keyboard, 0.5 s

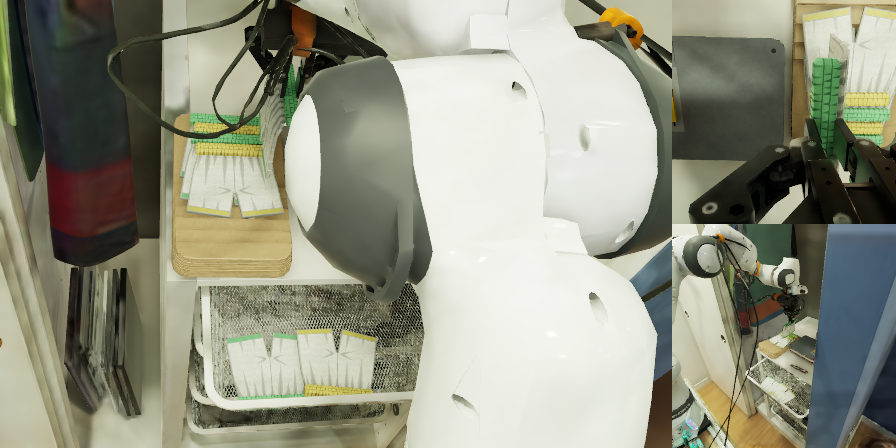R 83 693 695, 2 100 -2, -99 2 -12, 17. Camera 885, 17 81 57, 98 -20 0

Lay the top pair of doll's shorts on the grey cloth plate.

> d38 f4 w26 e34 x17
